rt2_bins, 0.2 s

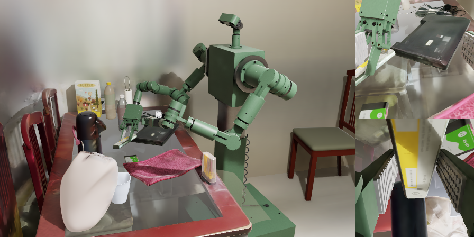R 597 -143 85, 42 56 -71, -76 65 6, 39. L 471 6 230, -9 -95 -30, -99 13 -12, 83. Camera 943 1678 878, -32 -88 -34, -94 34 0

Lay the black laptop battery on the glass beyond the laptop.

0 159 93 109 118 133 86 255 128 128 128 128 128 128 0
